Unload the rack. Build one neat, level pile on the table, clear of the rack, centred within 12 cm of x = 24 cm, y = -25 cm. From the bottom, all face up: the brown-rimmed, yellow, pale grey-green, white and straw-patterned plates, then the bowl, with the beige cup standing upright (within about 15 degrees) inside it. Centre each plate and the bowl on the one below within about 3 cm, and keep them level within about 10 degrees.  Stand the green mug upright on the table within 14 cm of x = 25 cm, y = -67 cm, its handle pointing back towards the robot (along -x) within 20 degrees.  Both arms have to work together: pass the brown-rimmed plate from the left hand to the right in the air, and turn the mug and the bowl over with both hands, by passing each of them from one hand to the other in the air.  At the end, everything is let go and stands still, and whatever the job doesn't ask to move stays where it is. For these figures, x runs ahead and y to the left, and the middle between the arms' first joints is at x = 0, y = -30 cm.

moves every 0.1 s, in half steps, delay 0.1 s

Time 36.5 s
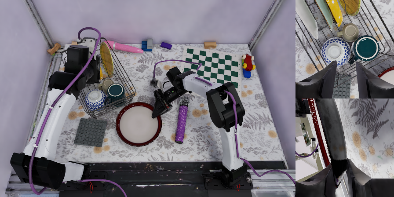C560 R510727357418543462532589532017 L451678382506563577600498494030

R510546474479492477490 L479510577495492463500
R512544473477494477490 L484510564495494469500
R514544472476494476490 L490520561494494467500
R516546471476496476490 L492522560495494465500
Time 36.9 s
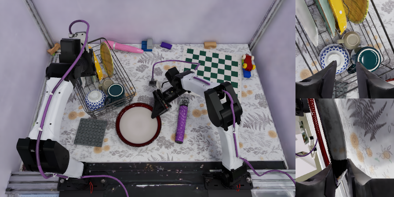C560 R509729358418543461531589533017 L446682391508566575599487501030

R516546471476496476490 L485522570496490462500
R516546471476496476490 L487518560497492469500
R516546471476496476490 L497520552498494470500
R516546471476496476490 L503512542501496473500
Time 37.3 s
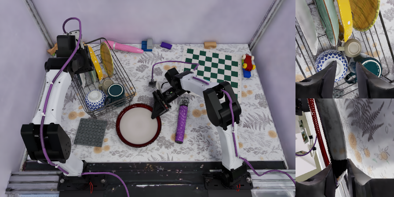C560 R509730358419543460531589533017 L442688399509568572597477509030

R515546469476498476490 L503510542501496473500
R515544469476498476490 L500510539500496476500
R515544469477498477490 L500510535501498478500
R515542469477498477490 L502502525503500481500
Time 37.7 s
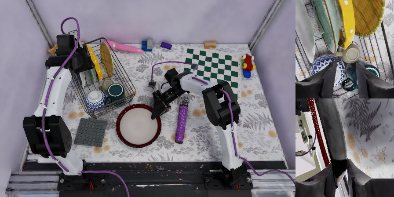C560 R509731358419543460531589534017 L441692403511569572595471513030

R515544469476498476490 L506496524504500483500
R515546469476498476490 L510498522502502486500
R517548469476498476490 L510504522501502487500
R516544471477498477490 L510508524501504488500
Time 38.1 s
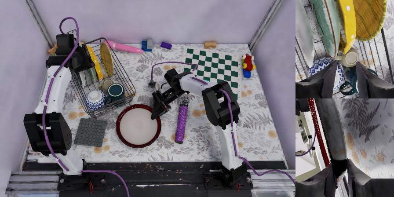C560 R509732357420544459531589533017 L440694406512568572594469514030

R517532473480498480490 L510506524501504488500
R515524474481500482490 L511498521504504489500
R515522474481500482490 L512496517503504488500
R515522474481500482490 L510492513501504488500
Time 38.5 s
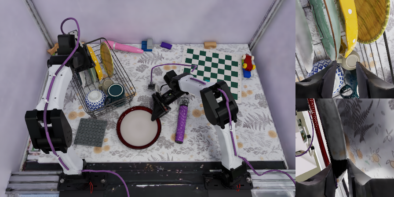C560 R510735357421545459533589532017 L440696407512568572594468515030

R515522474481500482490 L511492510501504488500
R515522474479500483490 L510494509501504488500
R513518475480500485490 L510494509501504488500
R511510480484500488490 L510494507500504491500
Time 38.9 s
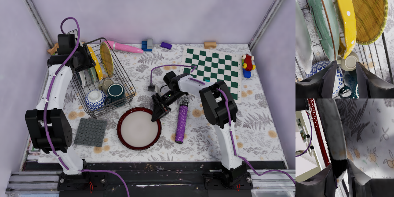C560 R510737356422546458536588530017 L441695408513568572593467514030

R507500486490500493490 L505496507501502493500
R503492492495500498490 L501496502
R501492497
R500494500
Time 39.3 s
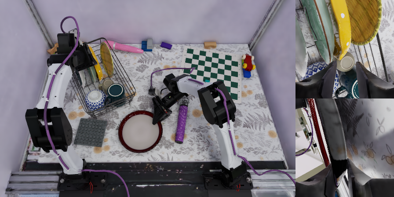C560 R511738354425547455540588525017 L442695409517567572592463513030

R500494500
R499494503
R499494503
R499496503
R499494503
R499494503
R499496503
R499496503
R499496503
R499500503504500505490 L500512511
R499506503505500507490 L503524521
R502510504506500508490 L506536533500502500500
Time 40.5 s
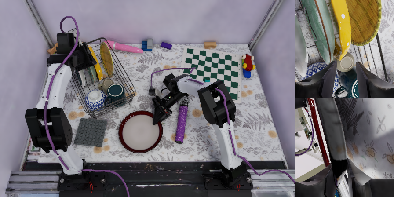C560 R512738353425547454541588525017 L442694409517566573592463513030

R502514504506500508490 L509548540
R502512504506502508490 L510544533
R499512503503502507490 L511536530
R499512503503502507490 L509524526
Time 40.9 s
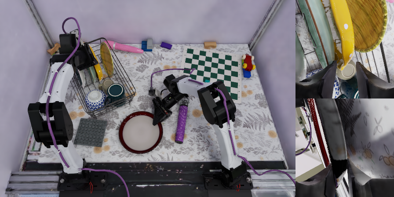C560 R512740353424548455540588526017 L442700414517567572592462513030

R497508503502502505490 L508522527
R497508503501502506490 L509522526
R497508503 L509516520
R499510503 L509512520
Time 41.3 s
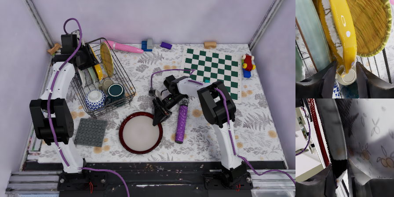C560 R512740353424547455539588527017 L442703416518567572592462513029

R499510503 L511510521
R499512503 L510512524
R499514503 L512516523
R499514503 L510514518
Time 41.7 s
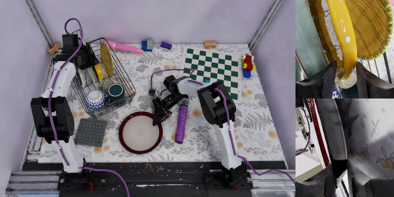C560 R512740353424547455538588528017 L442704418518566573592462513029

R499514503 L508510514
R500514500 L507506512
R500514500 L507504510
R500512500 L507504510
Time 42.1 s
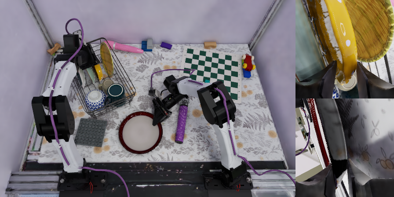C560 R511741353423547456538588528017 L443705419518566573592462513029

R500510500 L507504510
R500510500 L508504508
R500508500 L506504504
R502506499
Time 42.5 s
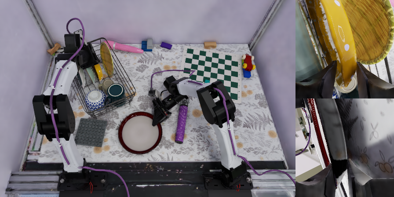C560 R511741353422545456536589527017 L443705420517567572592463513029

R503504501
R503504501
R503504501
R503504501
R503504501
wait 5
R503502501501498497514 L500498500500500500470
R503502501501498497512 L500498500500500500470
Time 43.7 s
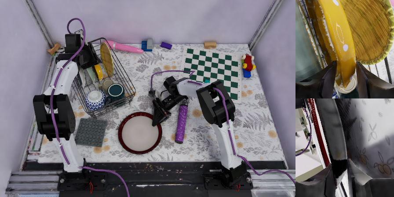C560 R511742353422544455536590526017 L444705420517567572592462512024

R503502501502498499511 L498500501500500500481
R502502504 L494500501500500504483
R501500506506498499500 L494500501500500504483
R500500504506498499500 L494500501502500504483
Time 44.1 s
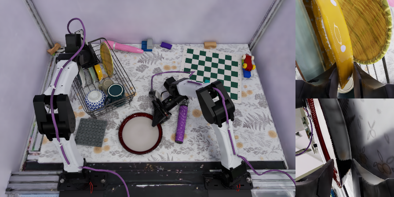C560 R511742353422544455536590524029 L444705420518567572591461513018

R508496509506500499500 L493498499502500499490
R517492514 L490498498505498496490
R531482521 L490496498506498493490
R543476527 L492494497507498490490
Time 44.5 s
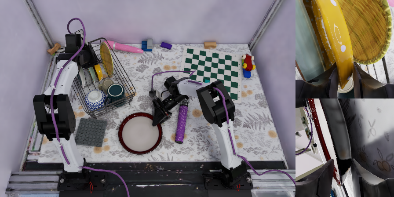C560 R512741354422544455536590525029 L444705420518567572591461513018

R549472527 L494488496507498490490
R550474519 L496484495507498490490
R551480512500494496500 L494476492507498490490
R553488507499494494500 L495470489507498490490
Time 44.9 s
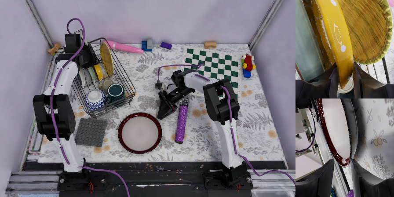C560 R518734360420543458535590526029 L444705420519566572591461513018

R558490507500508491500 L497462484508498488490
R563486509501524488500 L497452479508498488490
R564476507503536488500 L501442471510498487490
R560454513510544489500 L504430465509498485490
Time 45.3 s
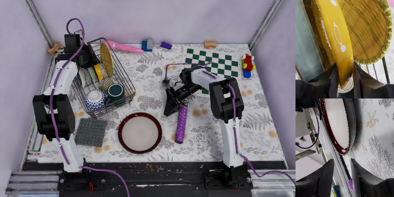C560 R526732362418542462537591520029 L444705420519566572591460512018

R550440519518548492505 L507420457511498484490
R546440519518552492505 L511412456512498484490
R545444513515554494507 L513406455513496485490
R544444511513556494500 L516402458514496487490
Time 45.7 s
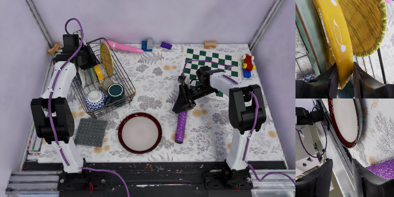C560 R535720362412544484542590514033 L445702416521567571590458513018

R546442510513556494500 L517396460515496489490
R547440508513556494500 L521392463516498491490
R553444507511558495500 L522380460518496492490
R557452505509560496500 L523368457519496494490
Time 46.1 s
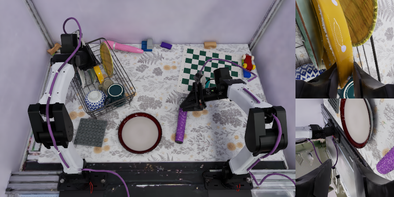C560 R542708359409541508542591505035 L446697411522567570589456514018

R566464506507562497500 L524352455519496494490
R572470510507562497500 L523340457519496494490
R553488516504548494500 L515356474524496494490
R532506523503532492500 L507378486525494493490
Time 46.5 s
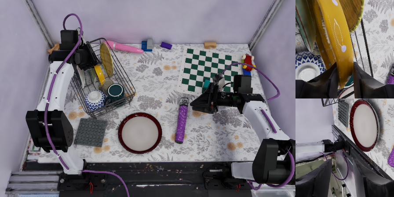C560 R551698357413537533538592497035 L450689405523570568589456515018

R513522525502518490500 L503404492525496493490
R510532522500514489500 L503418497524496494490
R510534522501512488500 L504420500525496493490
R510532522503512488500 L505420502525496493490
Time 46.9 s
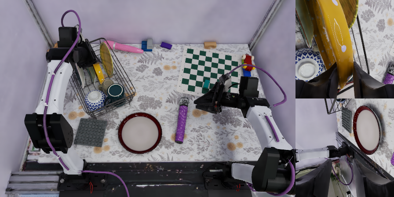C560 R553695357415536538537593494035 L450685403522570568589457516018

R509528520503510488500 L505422502525498493490
R508520518504508489500 L505430507524498494490
R506512515505506491500 L505448511520500496490
R501508508502502495500 L505472515512502497490
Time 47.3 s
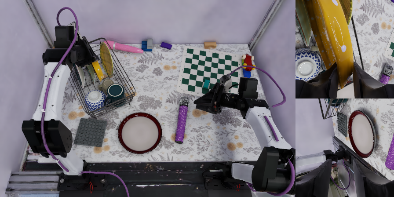C560 R554699359418539542540591493035 L450677401521565573588454515018

R499504503 L504496518506502499490
L502508514
R497498497 L503512512
R498496496 L502514510
